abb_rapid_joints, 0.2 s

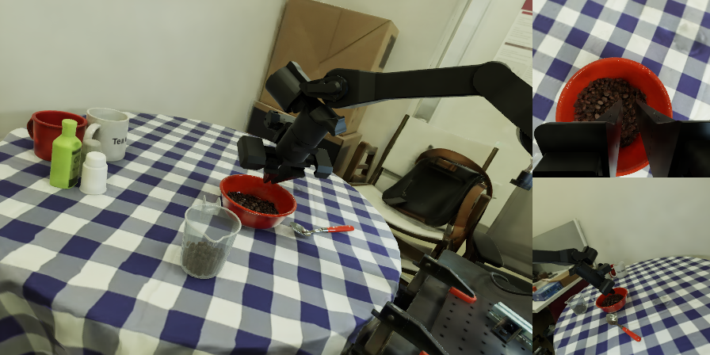R joints -9 143 121 -44 15 29, 562 -135 88, 35 -32 -88, -67 -74 0, 14. Camera 364 431 338, 32 -87 -38, -85 -44 29
MoveAbsJ [-9.2,142.9,121.1,-43.9,14.7,29.5], vmax, fine, tool0;
g_MoveTo 13.8;

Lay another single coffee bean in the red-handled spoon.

MoveAbsJ [-9.3,143.6,121.4,-43.5,14.5,29.4], vmax, fine, tool0;
g_MoveTo 14.4;
